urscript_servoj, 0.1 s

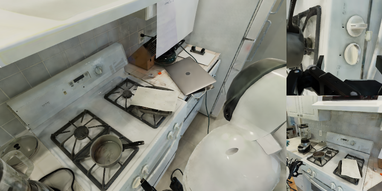R joints 36 6 35 -171 -107 122 69, 238 217 12, 82 0 -57, -55 -29 -78, 85. Camera 75 339 786, 59 -38 -71, -55 -83 -1
servoj([0.6224, 0.1087, 0.6189, -2.9838, -1.8608, 2.1347, 1.2022])
rq_move(0)

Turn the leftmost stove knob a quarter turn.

halt
